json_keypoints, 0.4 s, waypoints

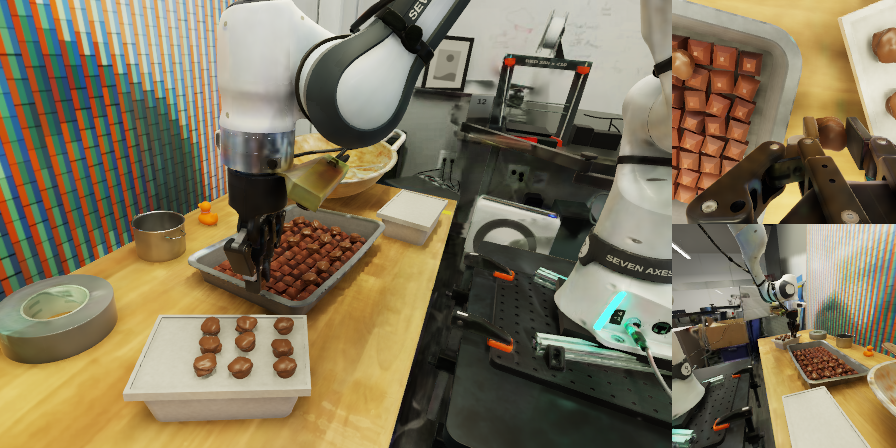R 484 304 98, -1 1 -100, -19 98 1, 23. Camera 213 680 414, 35 -83 -43, -90 -43 9
{"arm": {"points": [485.3, 303.2, 218.2, 487.7, 282.9, 98.0, 479.8, 324.8, 98.4]}}

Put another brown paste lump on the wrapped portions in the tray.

{"arm": {"points": [473.0, 234.7, 211.7, 473.9, 214.0, 91.7, 470.9, 256.1, 91.8]}}
